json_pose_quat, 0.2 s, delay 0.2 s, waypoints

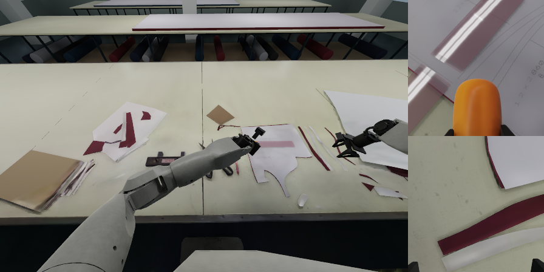R 551 -682 146, 7 25 -96, 97 -25 1, 65. L 592 -217 145, 46 -53 -71, -77 -64 -2, 26. Base. Head 0 51. Camera 158 60 772, 63 0 -78, 0 -100 0
{"right": {"position": [0.551, -0.682, 0.146], "rotation": [0.078, -0.784, -0.606, -0.108], "gripper": 0.065}, "left": {"position": [0.592, -0.217, 0.145], "rotation": [0.151, 0.837, -0.395, 0.348], "gripper": 0.026}, "base": [0.000, 0.000, 0.000], "head": [0.000, 0.892]}

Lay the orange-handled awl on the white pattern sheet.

{"right": {"rotation": [0.072, -0.785, -0.605, -0.115], "gripper": 0.067}, "left": {"position": [0.592, -0.266, 0.147], "rotation": [0.147, 0.850, -0.366, 0.349], "gripper": 0.000}, "base": [0.000, 0.000, -0.002]}
